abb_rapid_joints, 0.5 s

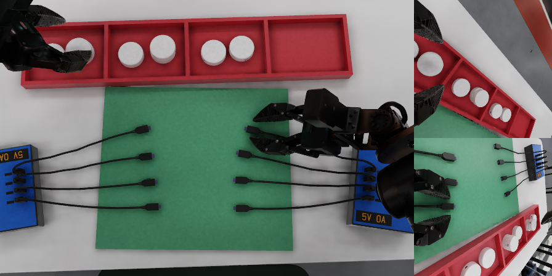R joints -30 -32 37 -76 -6 14 58, 498 -96 15, 16 73 -66, 98 -20 1, 31. L joints -55 31 -42 -56 10 36 -51, 653 238 74, 41 -47 -78, -76 -65 0, 76. Camera 298 4 842, 21 -1 -98, 1 -100 1
T_ROB_R: MoveAbsJ [-30.2,-31.7,37.4,-75.5,-5.9,13.8,57.5], vmax, fine, tool0;
T_ROB_R: g_MoveTo 31.5;
T_ROB_L: MoveAbsJ [-54.6,30.8,-41.8,-56.4,10.1,36.4,-51.0], vmax, fine, tool0;
T_ROB_L: g_MoveTo 75.6;

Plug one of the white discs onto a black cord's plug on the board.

T_ROB_R: MoveAbsJ [-29.3,-32.5,37.0,-78.2,-6.1,16.8,56.9], vmax, fine, tool0;
T_ROB_R: g_MoveTo 31.3;
T_ROB_L: MoveAbsJ [-52.7,32.1,-41.4,-56.9,10.4,35.4,-50.7], vmax, fine, tool0;
T_ROB_L: g_MoveTo 61.1;
